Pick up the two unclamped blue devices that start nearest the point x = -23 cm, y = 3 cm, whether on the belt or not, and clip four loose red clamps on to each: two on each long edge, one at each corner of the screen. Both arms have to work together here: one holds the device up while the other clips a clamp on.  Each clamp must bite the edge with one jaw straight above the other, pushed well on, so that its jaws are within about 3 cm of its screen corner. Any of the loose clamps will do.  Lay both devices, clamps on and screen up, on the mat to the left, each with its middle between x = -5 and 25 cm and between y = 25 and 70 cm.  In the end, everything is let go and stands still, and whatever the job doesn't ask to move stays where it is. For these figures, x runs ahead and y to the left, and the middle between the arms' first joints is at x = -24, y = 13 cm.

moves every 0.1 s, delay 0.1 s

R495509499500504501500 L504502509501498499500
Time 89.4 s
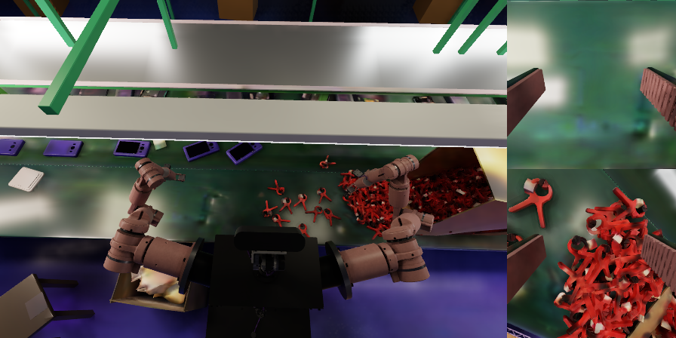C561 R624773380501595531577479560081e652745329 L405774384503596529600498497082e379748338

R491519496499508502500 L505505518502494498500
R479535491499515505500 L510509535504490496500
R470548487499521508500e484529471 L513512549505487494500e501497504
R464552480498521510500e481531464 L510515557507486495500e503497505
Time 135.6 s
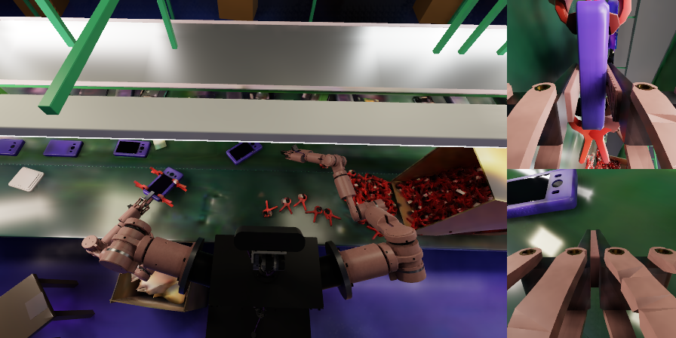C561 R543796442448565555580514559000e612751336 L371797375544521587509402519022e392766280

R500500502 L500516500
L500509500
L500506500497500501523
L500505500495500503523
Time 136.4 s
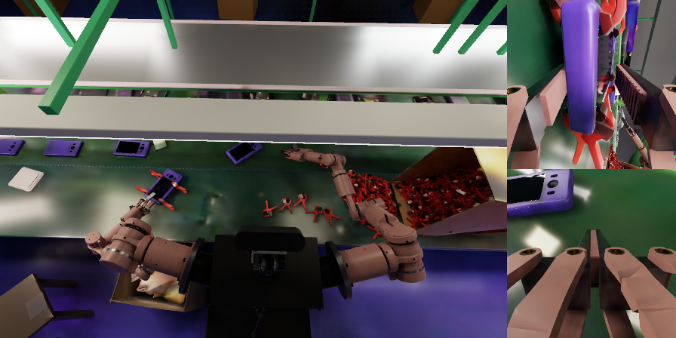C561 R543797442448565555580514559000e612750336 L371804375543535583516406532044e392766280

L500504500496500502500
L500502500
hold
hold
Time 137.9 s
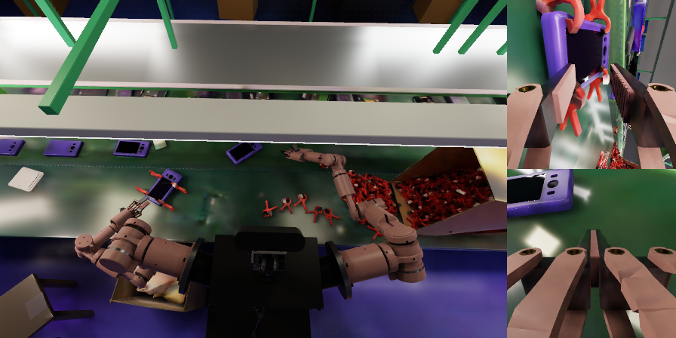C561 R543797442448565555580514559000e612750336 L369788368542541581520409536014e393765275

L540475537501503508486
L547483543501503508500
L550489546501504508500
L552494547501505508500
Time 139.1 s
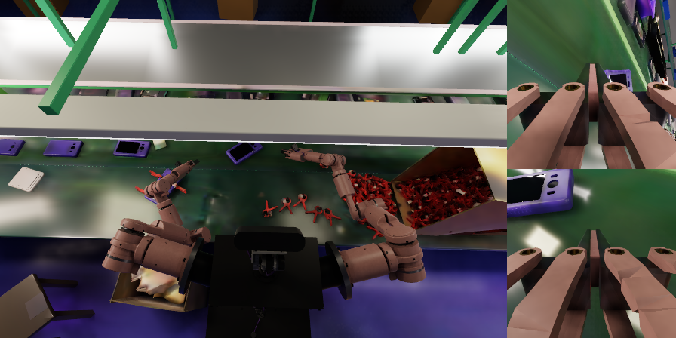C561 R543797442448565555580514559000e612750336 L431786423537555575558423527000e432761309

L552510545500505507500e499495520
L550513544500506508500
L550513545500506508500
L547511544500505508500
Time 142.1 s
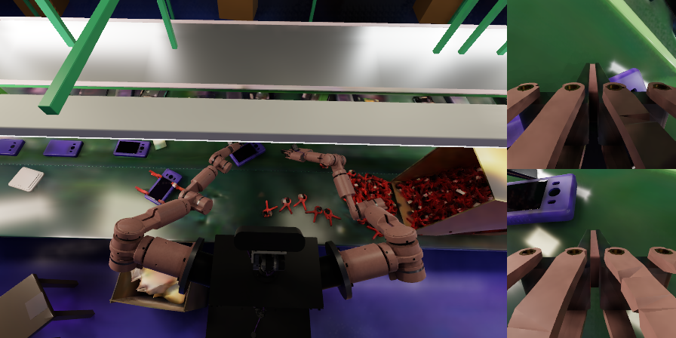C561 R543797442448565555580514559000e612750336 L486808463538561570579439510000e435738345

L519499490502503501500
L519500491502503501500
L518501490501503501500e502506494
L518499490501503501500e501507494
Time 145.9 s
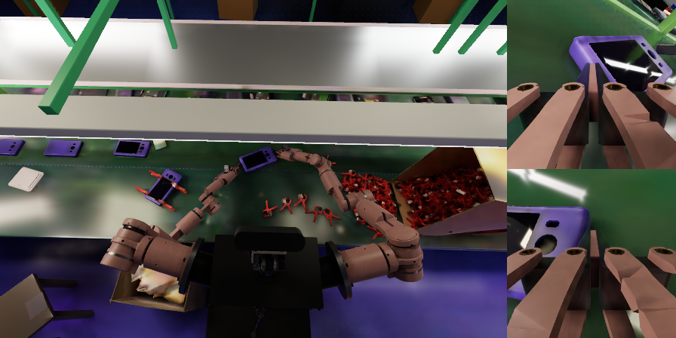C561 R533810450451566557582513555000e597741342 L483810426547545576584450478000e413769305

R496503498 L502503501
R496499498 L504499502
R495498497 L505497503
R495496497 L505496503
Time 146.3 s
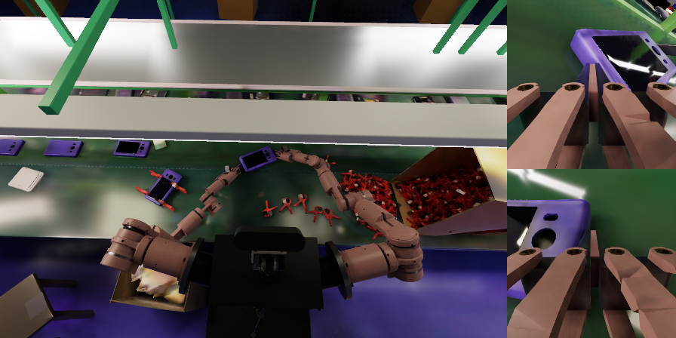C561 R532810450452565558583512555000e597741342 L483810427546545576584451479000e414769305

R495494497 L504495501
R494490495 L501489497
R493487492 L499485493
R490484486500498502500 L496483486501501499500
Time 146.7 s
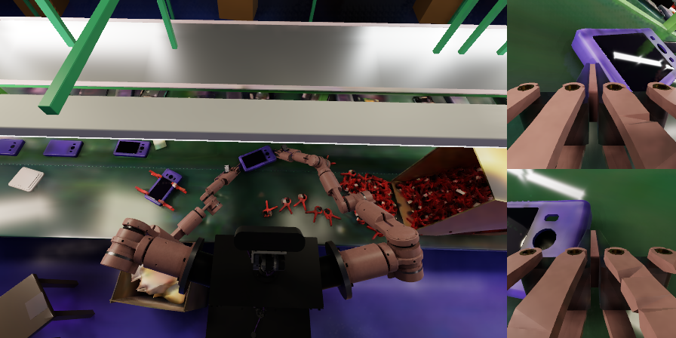C561 R531806449452565559583512555000e598743340 L482808426545546577585452480000e412769303

R488483480499496502500 L494482479501501498500
R484488472498496502500 L489487470501501497500
R480492467499495503500 L486491463502501497500
R476497460498494503500 L482497456501501497500
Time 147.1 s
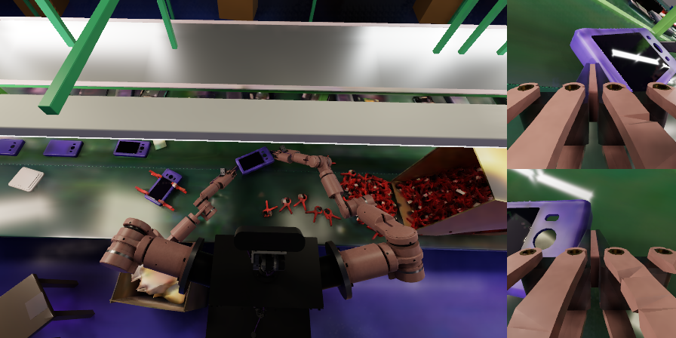C561 R525800439447564555579514560000e601749336 L477802415547543577583450477000e405770293

R473499456498493503500 L480500451501501496500
R472500453498492504500 L479502449502502496500
R472500452497492504500 L478502447501502497500
R471500452497493504500e495514477 L477502447501501497500
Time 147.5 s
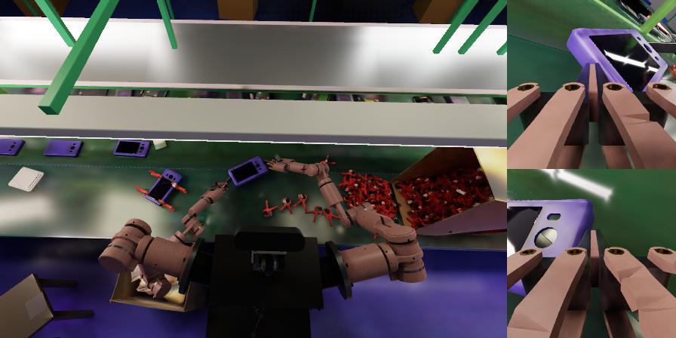C561 R514800421438563547571519567000e602755328 L467801394551538577580446474000e395767272

R471499452498493504500e493513477 L477502448501501496500
R471499452498493504500 L477503448501501497500
R472499453497493503500 L477503449501501497500
R472500453497493503500 L478502449501501497500
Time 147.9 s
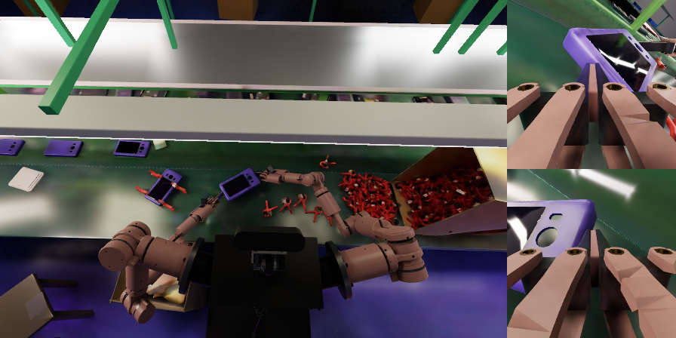C561 R503800403431561539563524574000e600759320 L457801373555533577576442471000e386757251

R472499454497493504500 L478502450502501497500
R473499454497493504500 L478502451501501497500
R474499455497493503500 L478503452501501497500
R475499456497493503500 L479502453502501497500
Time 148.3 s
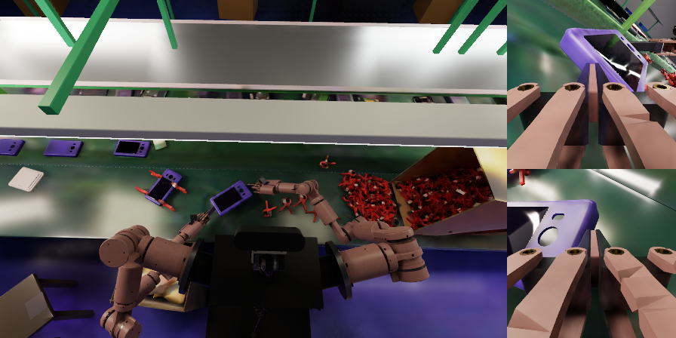C561 R491800385425559530554529579000e598762313 L448801353557528577572439468000e382743236

R475499457498493503500 L479502454501501498500
R475499458498493503500 L480502456501501498500
R476499458497494503500 L480501456502501498500
R476499459497494503500 L480501457502501498500e487478492
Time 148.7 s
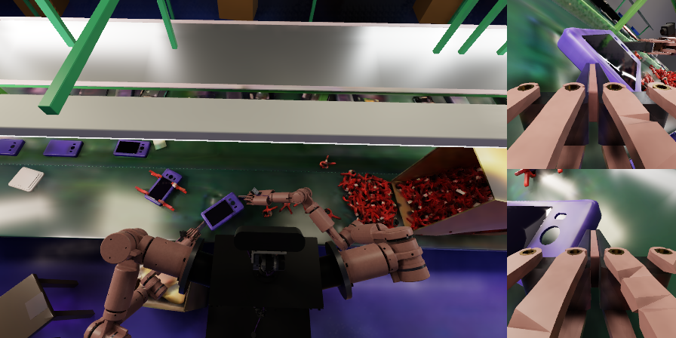C561 R480800368420557520545533583000e595763308 L439801334559523577569437465000e378732229

R476499459497494503500 L481502457501501497500e485481496
R478500461498494502500 L483502460501501497500
R479501463498494502500 L483503462501501498500
R482505469498495502500 L486507468501500498500
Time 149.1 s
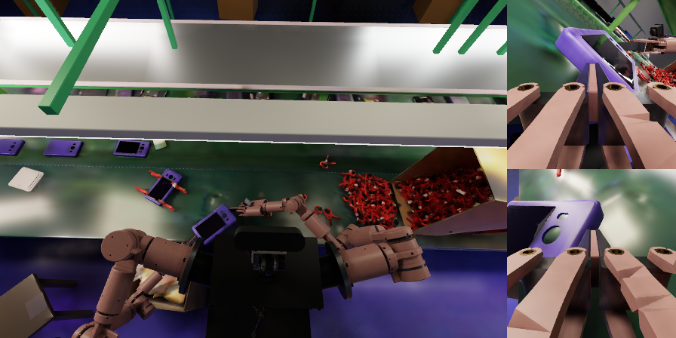C561 R471800352417554512536536586000e592763303 L430801317561519577566435463000e374727228

R484508473498496502500 L488511473501500499500
R489513480498497501500 L492514481
R492515486 L495516487501501499500
R496512493499499501500 L497513493e496514510
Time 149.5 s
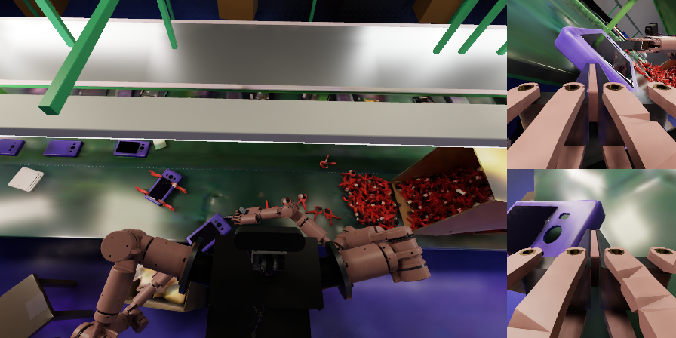C561 R465806344416553507532538587000e590763301 L426807308561517577565435462000e373728229

R499510496 L498510498
R504504501 L497506497499500499500
R507499504 L494503495499500497500
R513489505 L494503494493502489540
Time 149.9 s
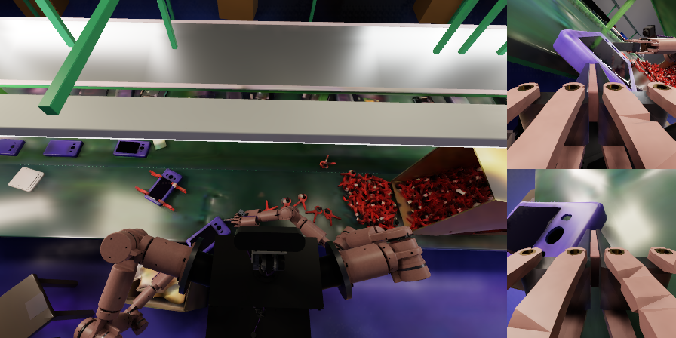C561 R466808343415553505530540587000e591763300 L425808307562515577564433462000e371732233

R517480504499500499500 L496504494488503482540
R530480504499501495540e515505497 L499504496484504474540
R542482503499502493540e519506496 L501505498480505468529
R555493503498504490540 L501505499481505470515
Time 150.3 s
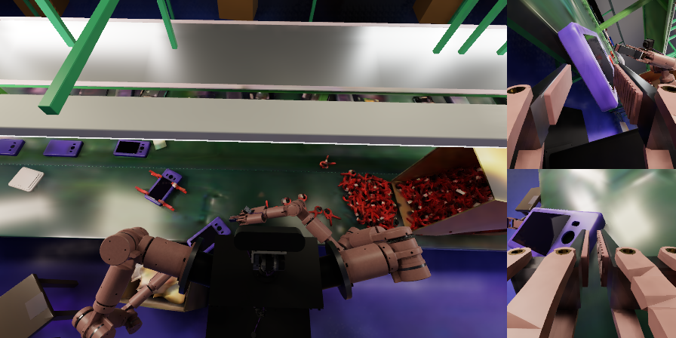C561 R478799343418557505533540585027e597765301 L424810305571508570530407480049e365738242

R564501503498505486540 L501505499482505472507
R568503503498505485540 L502504499488504480500
R569503504498505485529 L501503501494502489500
R569504504498505485513 L501501501497501495500
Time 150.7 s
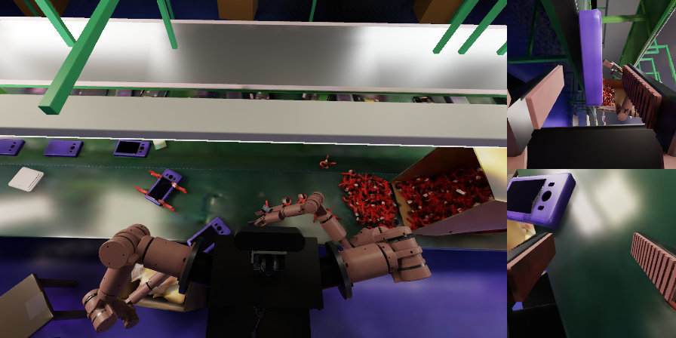C561 R507800343433574507547536580079e609767302 L424811304576500565500400499055e363747253

R568504504498506485500
R568504504498506485500
R568503503499506485500
R568503504499506486500
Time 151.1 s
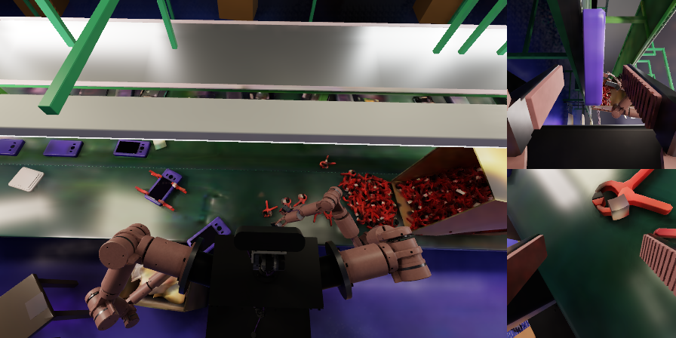C561 R536802343452587509562527574080e620766307 L424812304576499565499400500055e363748254

R568503504499506486500
R569503503499506485500
R569503503499506485500
R569503504500507485500
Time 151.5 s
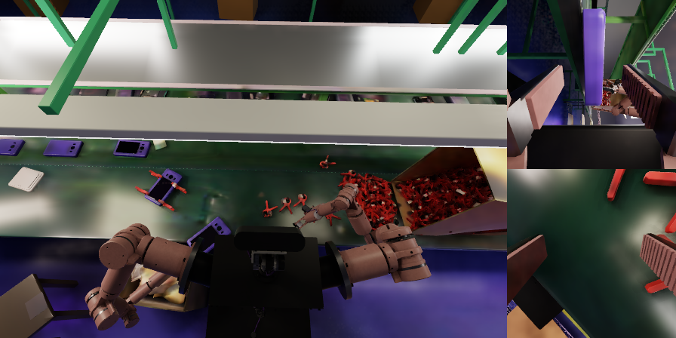C561 R566803343473596509572514568080e632763310 L424812304576499565499400500055e363748254

R569503503500507485500
R569503503500507485500
R569503503501507485500
R557503502501505488500
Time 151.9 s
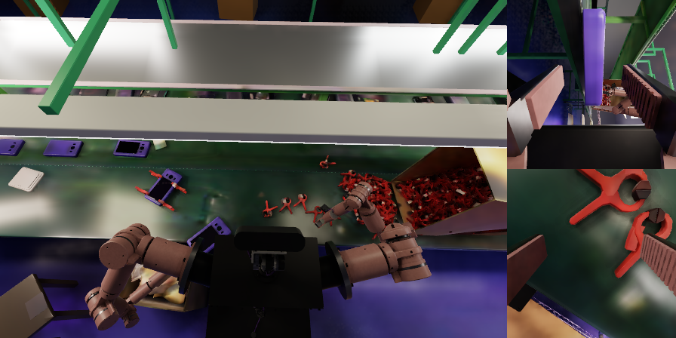C561 R595805344496599511580497559080e644759312 L424812304576499565499400500055e363748254

R545502501500504490500
R527501500500503494500e520487504
R511500500e515489505
R505500501
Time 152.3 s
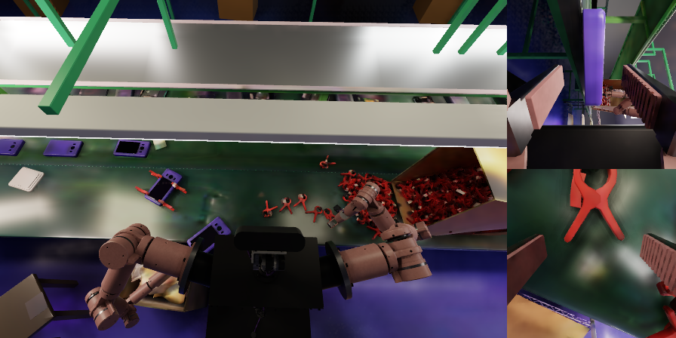C561 R608805343505599511582490556080e652755312 L424812304576499565499400500055e363748254

hold
hold
hold
R500505500 L502500503
R500509500 L506500506
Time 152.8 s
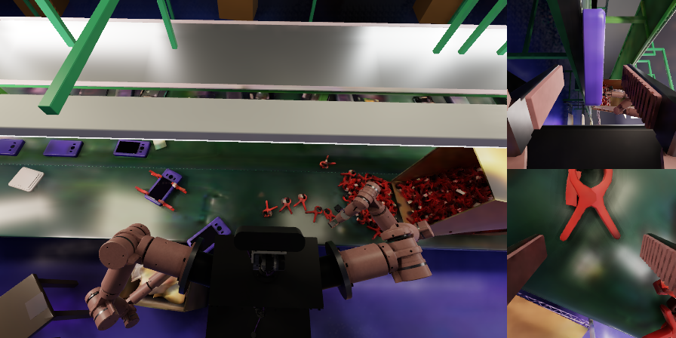C561 R608806344505599511583490556080e654754311 L425812305576499565499400500055e363748254

R500515499 L511500511500499500495
R500519500 L515500514500499500495
R501518500 L513499512
R501516500 L510499510
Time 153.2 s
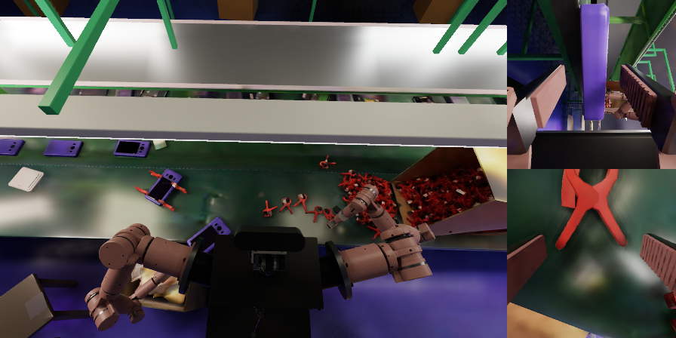C561 R608813344505599511583489555080e655755307 L430812310575499566499400500051e363748254

R501511500e504498498 L505500505500500500460
R501506499e504497501 L502499502500500500460
R501501500500501499481 L501492500500500500461
R500497499500501500481 L500485500500500500479
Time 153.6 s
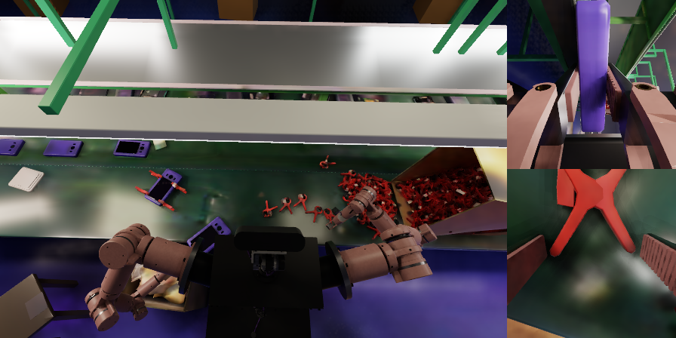C561 R608816344505599511582490556078e656755306 L432811312575499566499400500022e362746253

R499491500500500500484 L504478506503503501479
R501486500500500500491 L510472512506505502478
R494477504500503502460 L520472527514510505490
R489471506500505504460 L529474539520514507490
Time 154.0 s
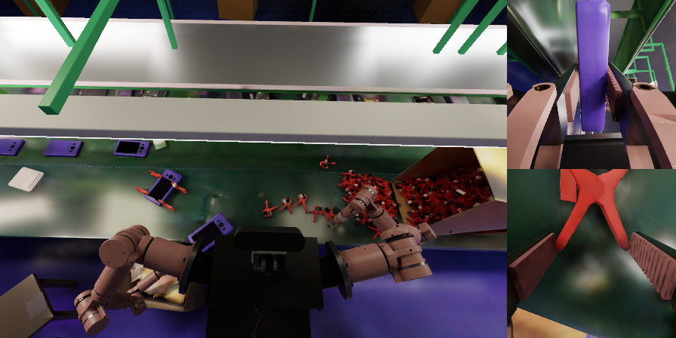C561 R607810344505599510584491554059e654754310 L437801317581496559503401490022e357743255

R471471514499513510460e483498526 L534474548525516509490
R457473521497520515460e475502525 L536475550528516510490
R447474525495523519474 L536473552530515511490
R442474527494526521480 L535472553531513513490
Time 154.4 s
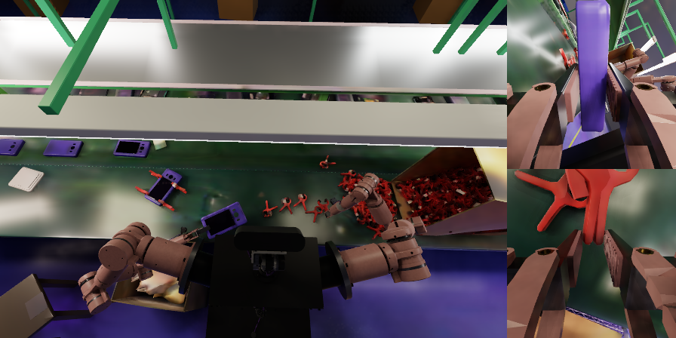C561 R591798352486599507595511530021e644755320 L453790337593490535509413451022e353747273

R441473527492525520480 L533469553532511513490
R442471527491524520480 L532468553533509513490e496502559
R443469527489523520490 L528470549532507513490
R444468526487522520490e463496516 L525470543529506511490
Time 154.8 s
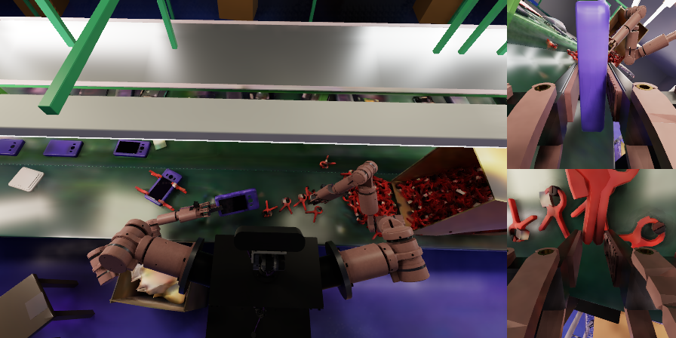C561 R567786363460591504591541491021e627757327 L466779359598496519514449415022e352750294

R444466526486520519490e463493515 L516479530520503507490
R445464525485519519490 L509487517512501504490
R444463523483519519490 L504495507505501502490
R445463522482517518490 L501498503
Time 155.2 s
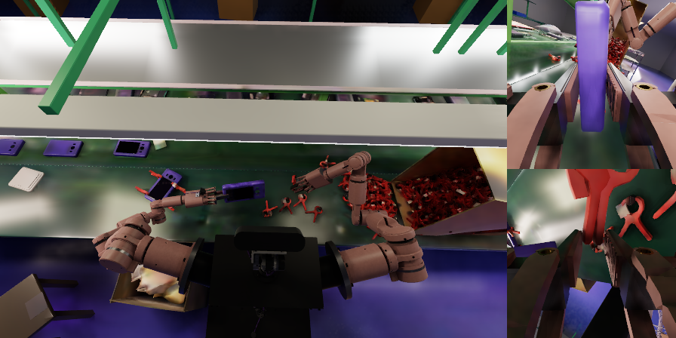C561 R544771375436577501568558454021e610753332 L471772367599499515514469406022e353749305

R445462520481516518490
R445462519479515518490
R444462515476513517490
R442462513475512517490
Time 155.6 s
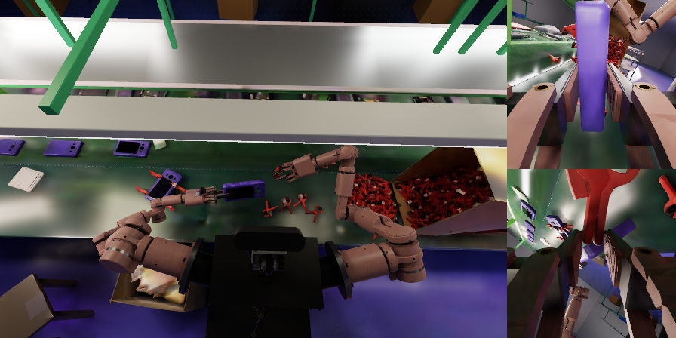C561 R521755384417556497538552424021e593747335 L471773367599500514514469406022e353749306

R441463508473511517490
R441464504471509516490
R439467498469507515490
R438469493468505515490
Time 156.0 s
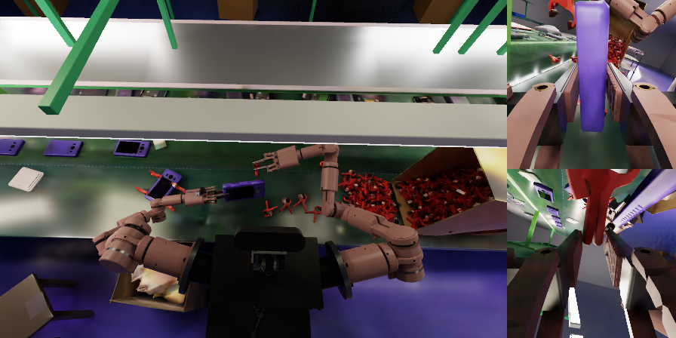C561 R496740387405531492515520403021e578739335 L471773367599500514514469406022e353749306

R439474486467502513490
R441478481467501511490
R454488481474500508490
R467499482481499506490
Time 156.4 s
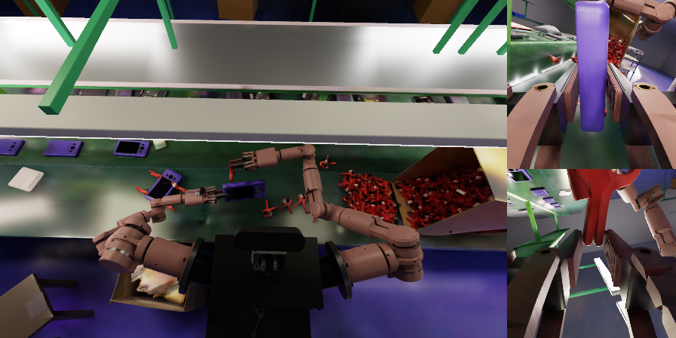C561 R472732381402509485513478403021e567732331 L471773367599500514514469406022e353749306

R484505490490499503490
R495506494497499501490
R499504498
Re505505500
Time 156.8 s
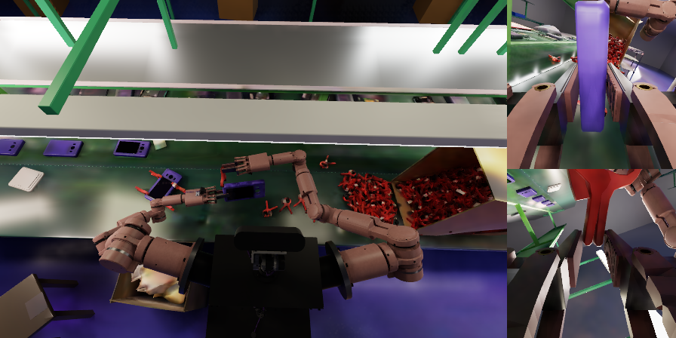C561 R468734379402505484514470406021e564732330 L471773367599500514514469406022e353749306

Re505504501
R501502500
hold
hold
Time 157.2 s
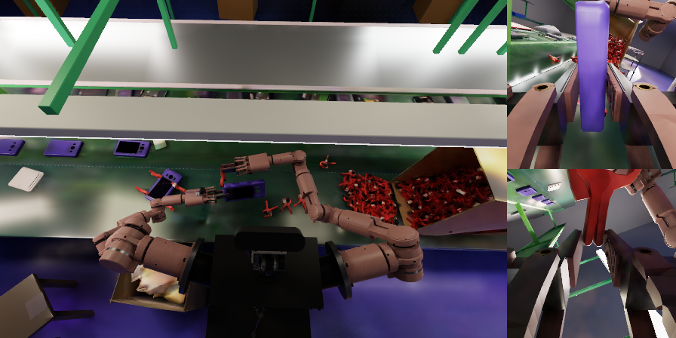C561 R468734379401505484514470406021e565733330 L471773367599500514514469406022e353749306

hold
hold
R501501500502500498490
R502502500504499497490
R503505500506498494490
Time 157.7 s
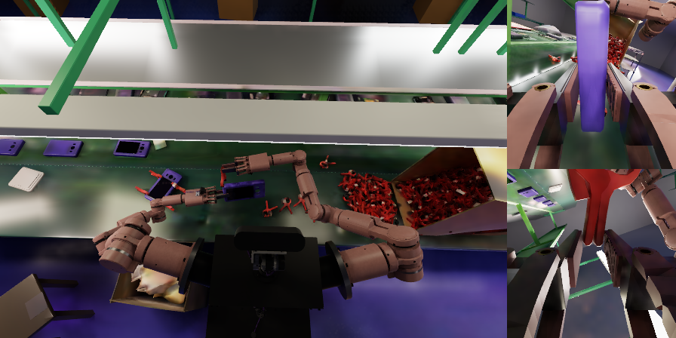C561 R468734379402507484513472405021e565732330 L471773367599500514514469406022e353749306

R504507500509498491490
R503510499508499493490
R503513497505499495490e509507502
R502515496503499497490e510510501
